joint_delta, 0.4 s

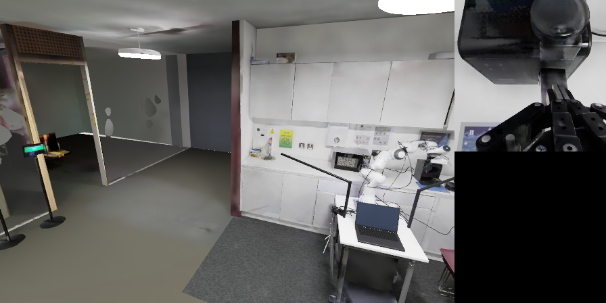R joints -43 36 -30 -65 71 110 -83, 521 -644 301, 80 -2 -60, 2 100 0, 0. Camera -2589 581 1160, 88 36 -30, 37 -93 0

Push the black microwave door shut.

R515412489379471504461499
